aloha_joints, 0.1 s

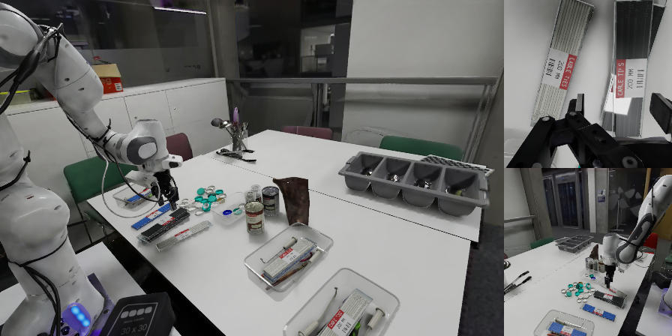R joints 15 -2 7 -155 3 152 10, 378 149 114, -2 0 -100, -17 99 0, 69. Camera 27 -674 627, 65 64 -41, 68 -73 -7
[0.265, -0.035, 0.114, -2.697, 0.052, 2.659, 0.169, 0.79]

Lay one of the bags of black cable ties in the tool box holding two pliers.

[0.287, 0.032, 0.138, -2.690, 0.018, 2.736, 0.239, 0.79]
